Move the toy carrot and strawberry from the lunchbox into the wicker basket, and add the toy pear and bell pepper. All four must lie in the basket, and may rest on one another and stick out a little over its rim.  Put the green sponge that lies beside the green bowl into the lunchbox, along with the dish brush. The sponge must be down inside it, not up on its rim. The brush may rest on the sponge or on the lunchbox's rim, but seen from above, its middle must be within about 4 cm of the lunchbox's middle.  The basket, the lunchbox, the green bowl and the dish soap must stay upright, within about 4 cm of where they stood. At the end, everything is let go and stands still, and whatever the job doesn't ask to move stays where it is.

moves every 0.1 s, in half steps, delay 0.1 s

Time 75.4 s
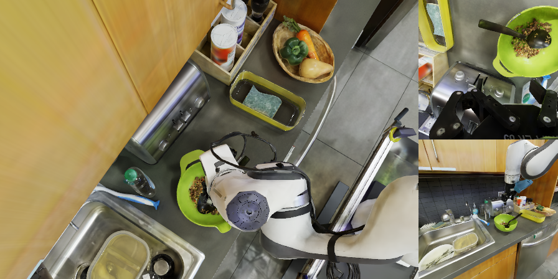C576 R501746284484591539462531413081e619639251

R353506362502490485500
R345514367502490485500
R340522370500492485500
R329548390500492485500
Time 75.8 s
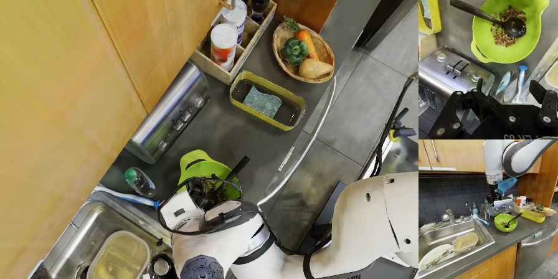C576 R485744267485589544470538413081e604643260

R323572411499494484500
R322606457499496484500
R327632495498500486500
R348646535498502486500
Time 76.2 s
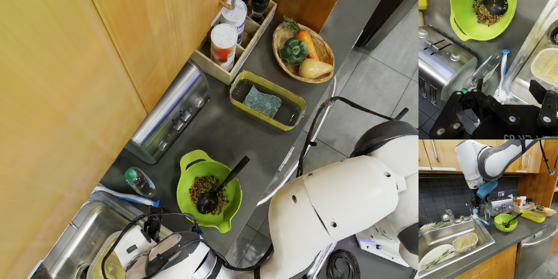C576 R464750254486588546477542412081e580656267

R368648560497502489500
R396628564497500490500
R416608561498500492500
R437578540498498494500
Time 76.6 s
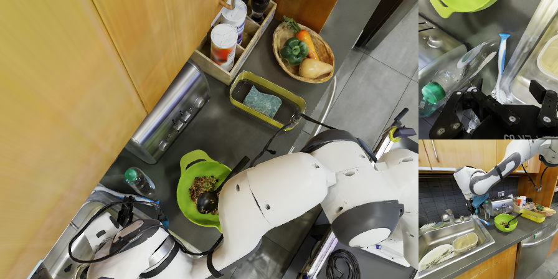C576 R447768263490588546477543413081e563674269

R451558523
R466540506
R477532499
R484528496
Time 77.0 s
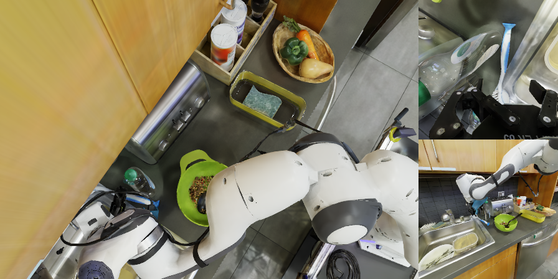C576 R441773267490589545478542412081e558681270

R487526500
R490528501
R490528503
R494528502
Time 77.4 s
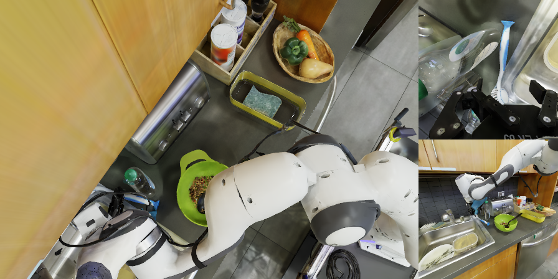C576 R440774267490589545478543412081e558682269

R496520501
R498510501
hold
R500494500
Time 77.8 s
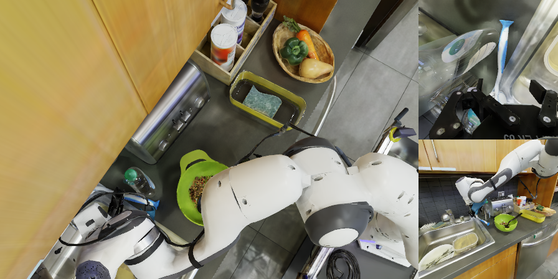C576 R440777267491589545479543412081e556685268

R502494499
R504496499
R504498501
R504498501
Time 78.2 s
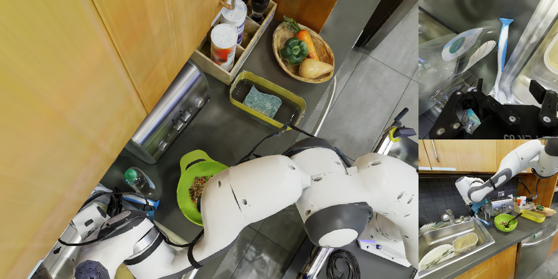C576 R439777267491589545479543412081e556685268

R504498501
R504498501
R504498501
R504498501
R504510507502502499460
R504524513502502499460
R500542521500502500460
R499560525500502500462
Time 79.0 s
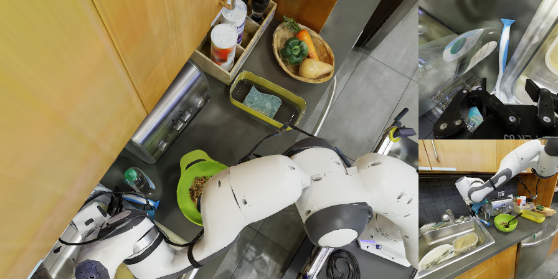C576 R440778268492588546479543412065e556686268

R495572525498500501471
R488576524499500502480
R485570521497500505489
R482562518497500505500
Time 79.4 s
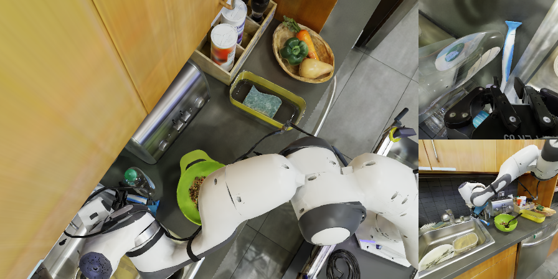C576 R441786272494588547480545413032e555689269

R481550514496500507500
R478544511496500507500
R480540510496500507500
R480538510496502507500
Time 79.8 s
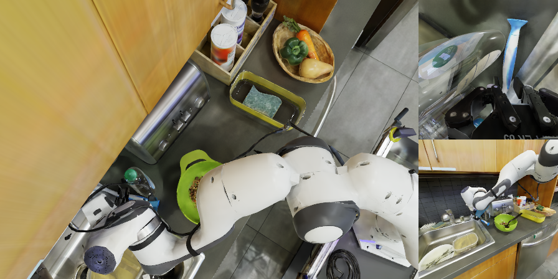C576 R441792275494588547481545413031e554692270

R481530506495502506500
R482524501495502506500
R483516499495502506500
R482514497498500507500
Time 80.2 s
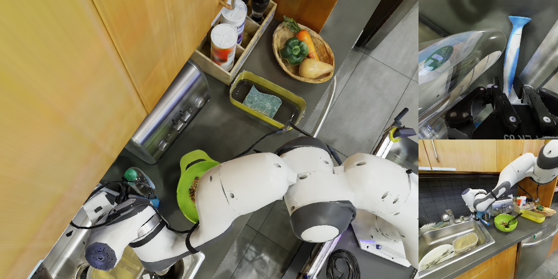C576 R440795276494588547480545413031e553693271

R484512496498500507500
R484512496497500505500
R489512497
R491510498
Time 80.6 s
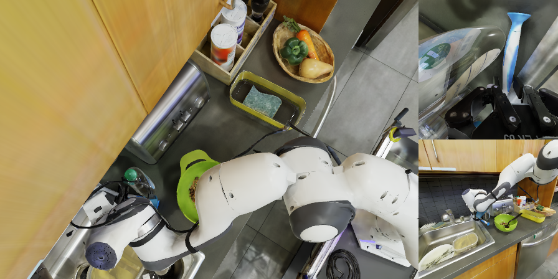C576 R439796276493588546480544413031e553694271

R494506500
hold
hold
R501496498
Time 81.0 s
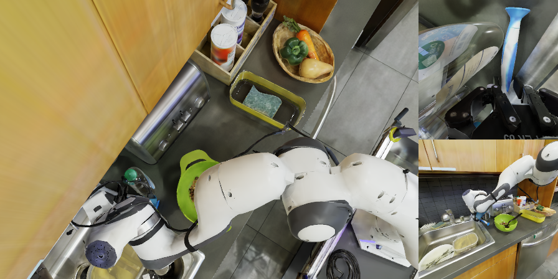C576 R438797276492589546479543412031e553696271

R501496498
R503498497
R503498497
R504498499
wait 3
R504498501500500500469
R504498501500500500470
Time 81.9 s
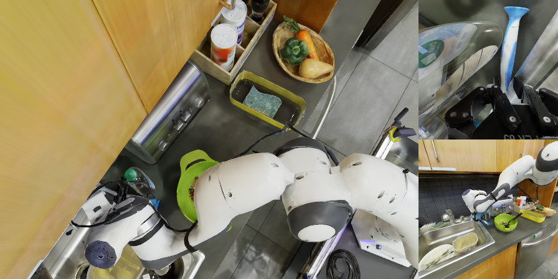C576 R438797276492589546479543412030e553696271

R504498499500500500472
R504498499500500500482
R504498499500500500484
R504498499500500500484
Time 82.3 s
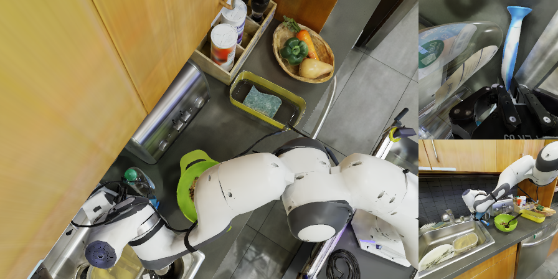C576 R438797276492589546479543412016e553695271

R510484493500500500484
R515470487
R523448479
R528430475
R540412472500504500490
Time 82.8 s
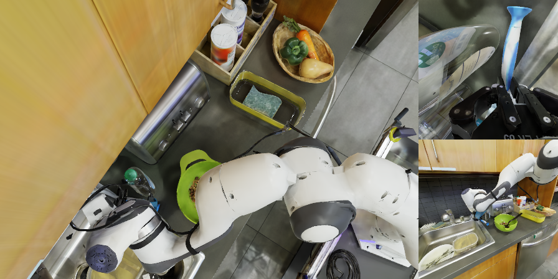C576 R438794273490589546479543412016e554692270

R548402471498506499490
R562390469497510497490
R571380466495510497490
R597382461498510499490
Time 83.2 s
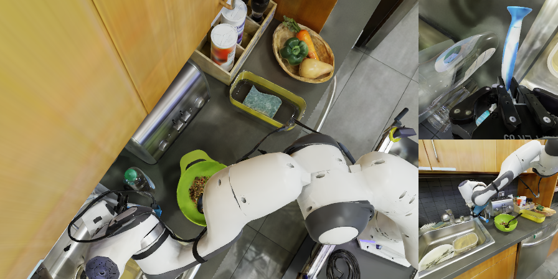C576 R443778267490589545476542412016e559680270

R620386456498508499490
R649396453499506496490
R669402452
R681404456
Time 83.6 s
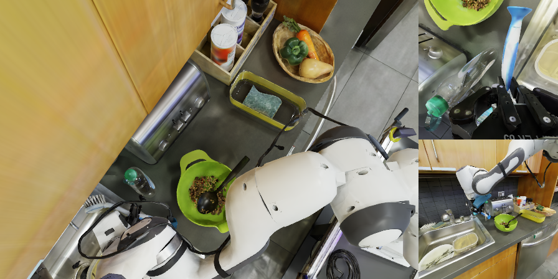C576 R456765259491590543474540412016e569667268

R687404461
R688408486500502500490
R688410507498502501490
R680420551496504501490
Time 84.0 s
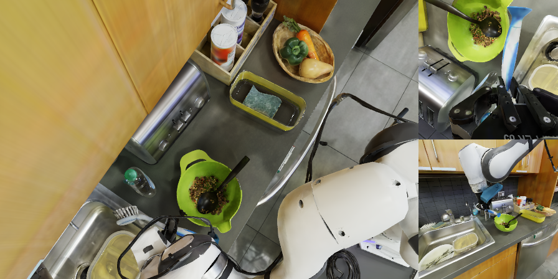C576 R481753252495590543474541412016e589650263

R673428584494502502490
R654440617492502502490
R638450634493502504490
R619460646491500505490
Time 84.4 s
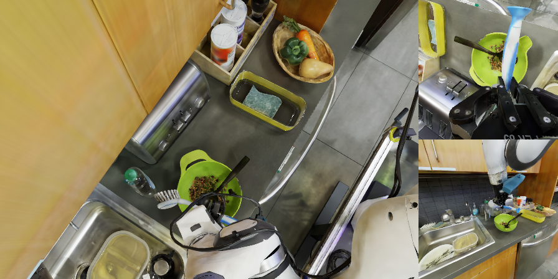C576 R509745266501591540470539413016e618640252

R604468646489500503490
R595474643489498503490
R585476639487498504490
R580486637486498502490
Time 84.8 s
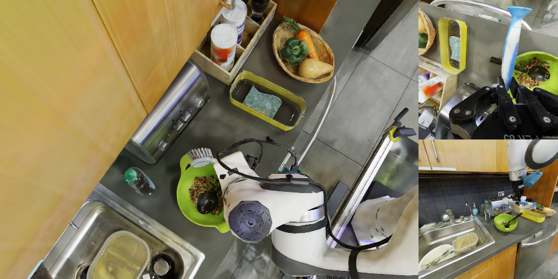C576 R526744288504593537467536413016e632639246

R577494638486498502490
R570512638486500502490
R564526637484500501490
R555550636484500501490
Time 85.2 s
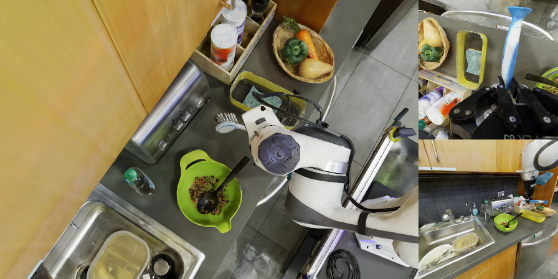C576 R541746310508595531464532412016e637639246

R549568636483500499490
R534588628484500496490
R525602624486502496490
R508598604488500495490
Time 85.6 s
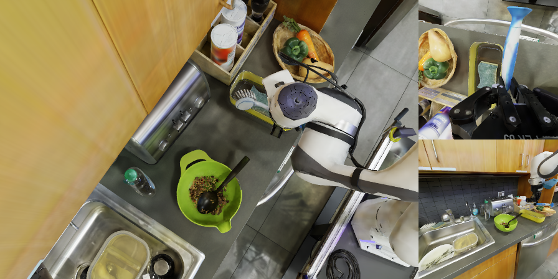C576 R554758329511597522460525412016e632638253

R496590591489500497490
R482562574493496498490
R473538562496496499490
R469514549500494500490
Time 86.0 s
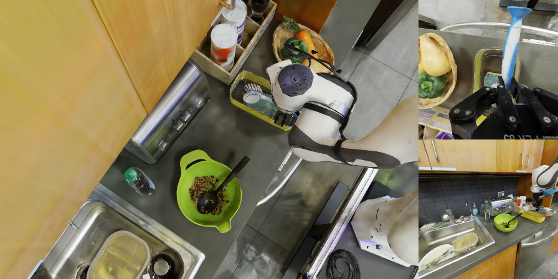C576 R560773338515598514457520412016e622639265

R466498539501492502490
R467488535503492503490
R470484532503492503490
R471484529503492503490
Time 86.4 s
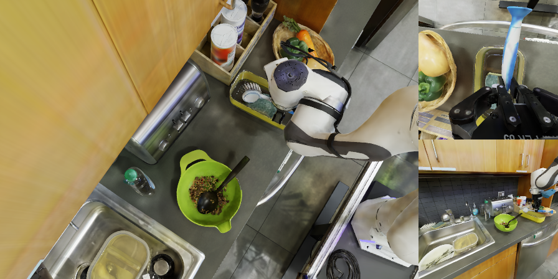C576 R559775340516598514458519412016e619639268

R471486529503492503490
R476488526503494503490
R484494517
R492500509
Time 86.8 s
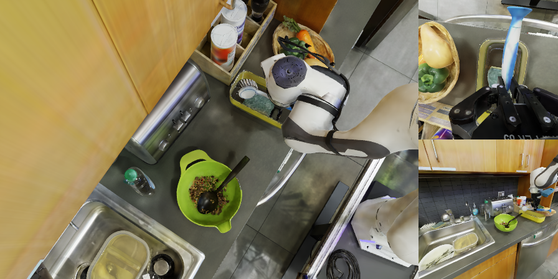C576 R556773343514598516460520411016e618639269

R499504502
hold
hold
hold
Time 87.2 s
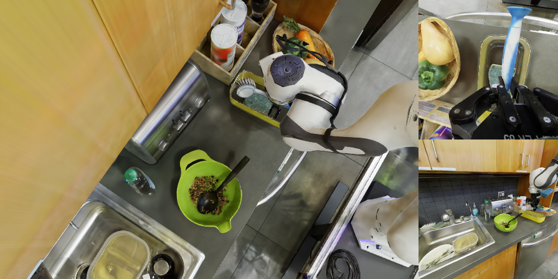C576 R555773343514598516460520410016e618640270

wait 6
R504512499500498500490
R506528500500494500490
R507546502
R507560504
R508560506
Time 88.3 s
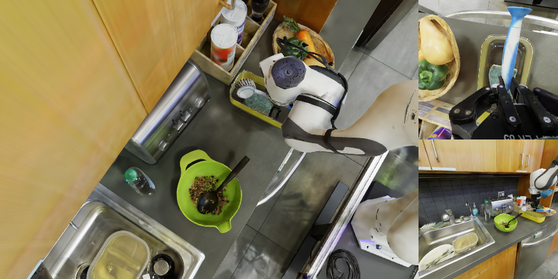C576 R556776344513598517462521410016e617640271

R504556507
R502540506
R499524502
R496512501
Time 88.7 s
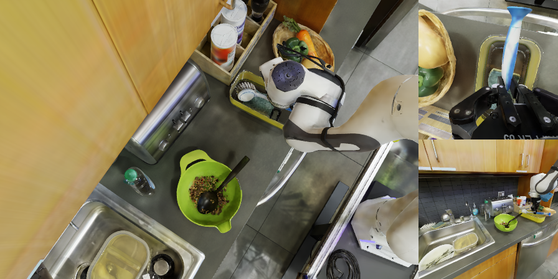C576 R557783345513598516464520409016e614641276

R496506501
R496504501
R496504501
R496504501
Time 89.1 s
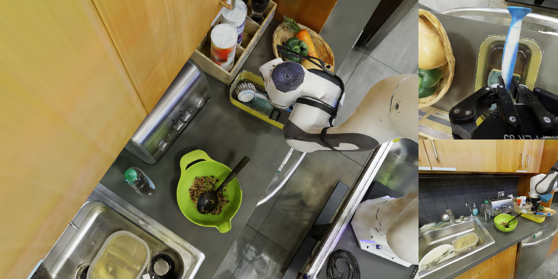C576 R557784345513598516464520409016e613642276

R496504501
R496502501
R496502501
hold
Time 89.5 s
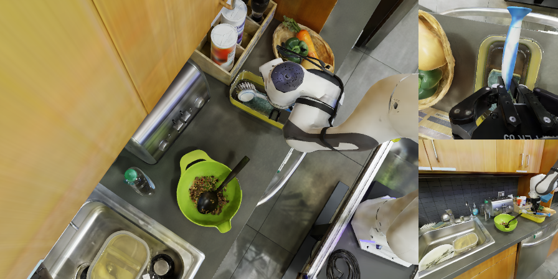C576 R557784345513598516463520409016e613642277

hold
hold
hold
hold
R499498498499500498540
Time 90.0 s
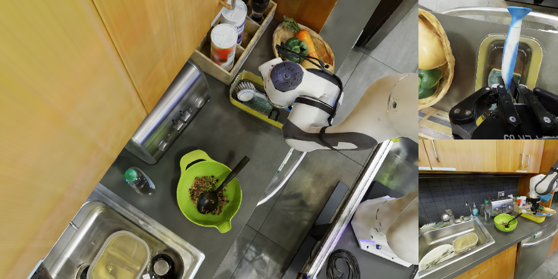C576 R557784345513598516463520409016e613642277

R499498498499500498540
R501498498499500498539
R503498497499500498530
R503500497499500498521
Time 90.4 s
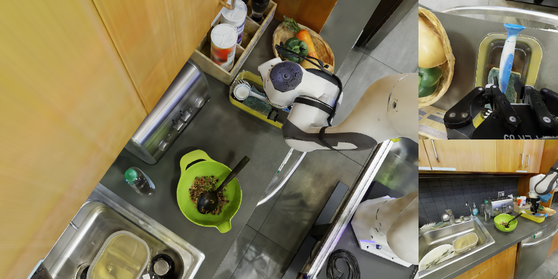C576 R556784345513598516463520409038e613642277

R505498496499500498513
R503484495499500498505
R502470491
R500440487
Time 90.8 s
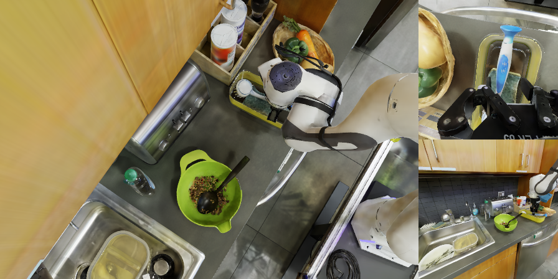C576 R556784345514598516463520409056e613642276

R499414482
R508388471
R518372463
R528374460
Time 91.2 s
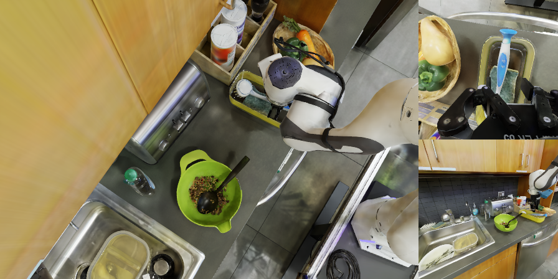C576 R556772344516597517462522410056e619640269

R535384458
R534414461497498505500
R530440462495496506500
R522470468495496504500
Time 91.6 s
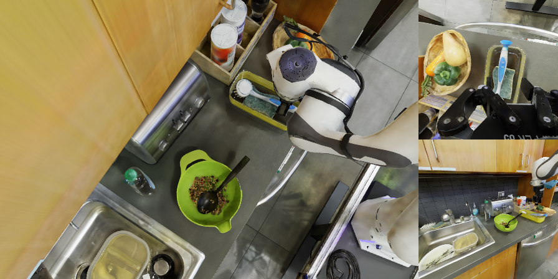C576 R560756341516597518462523411056e628638259

R513488475495496504500
R507498481495496504500
R505502482495496504500
R504502484495496504500
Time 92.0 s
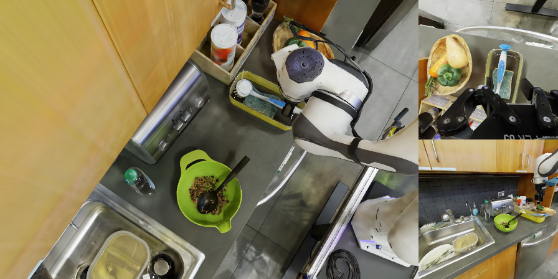C576 R561754340516597518462523410056e631638256

R504502484495496504500
R502500487497498503500
R504498493
R501498496
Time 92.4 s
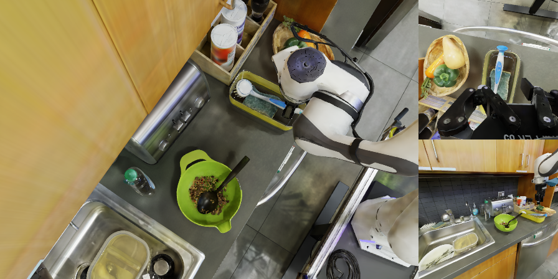C576 R561755338515598516463521410056e631638255

R500498500
hold
hold
hold
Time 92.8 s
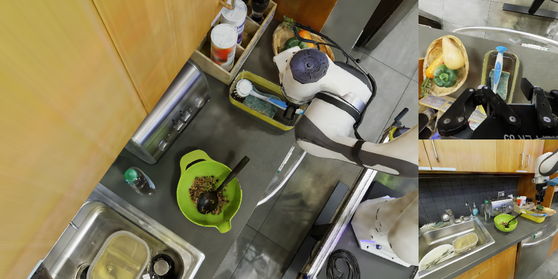C576 R562754337514598516463520409056e632638254

hold
hold
hold
hold
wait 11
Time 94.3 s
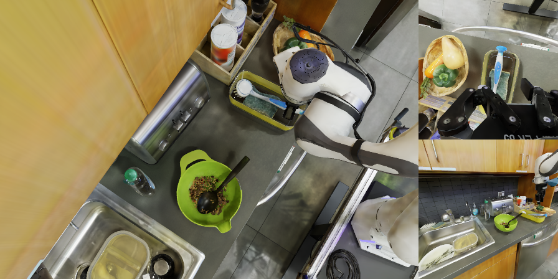C576 R562755338514598516463520409056e632638255

done
